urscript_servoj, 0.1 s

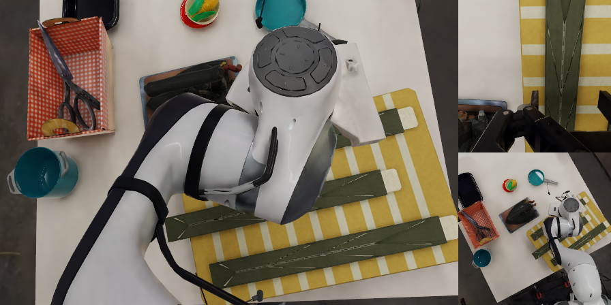R joints -29 18 9 -114 -3 132 -122, 566 -207 152, 0 0 -100, -97 -25 0, 70. Camera 441 -209 784, 16 18 -97, 3 -98 -18
servoj([-0.5026, 0.3202, 0.1597, -1.9964, -0.0594, 2.3109, -2.1281])
rq_move(54)

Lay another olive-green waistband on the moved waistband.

servoj([-0.5022, 0.3332, 0.1572, -2.0002, -0.0623, 2.3288, -2.1270])
rq_move(56)
